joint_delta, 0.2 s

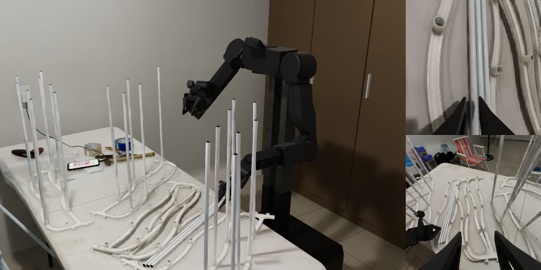R joints -31 22 49 -125 -23 -35 68, 420 -42 369, 76 43 -49, 47 -88 -4, 41. L joints 5 -15 -17 83 49 32 -34, 439 222 34, 61 -10 -78, 37 -84 40, 16. Camera 1376 1486 921, -53 -78 -34, -83 56 0

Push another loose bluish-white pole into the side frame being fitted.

R487498496484497502502501 L508509505502504501507499
